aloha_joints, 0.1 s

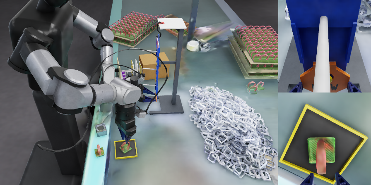R joints -65 -70 78 -101 -78 67 -75, 330 -288 76, 0 0 -100, 58 -81 0, 27. L joints -59 17 -96 -76 -19 80 -30, 484 24 70, 94 2 -34, 2 -100 0, 53. Camera 384 -1032 962, 1 78 -63, 100 -2 -1
[-1.025, 0.296, -1.681, -1.335, -0.334, 1.391, -0.522, 0.51, -1.139, -1.216, 1.368, -1.771, -1.365, 1.164, -1.304, 0.26]

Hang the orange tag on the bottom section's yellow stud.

[-1.019, 0.287, -1.682, -1.309, -0.339, 1.377, -0.530, 0.39, -1.139, -1.216, 1.368, -1.771, -1.365, 1.164, -1.304, 0.26]
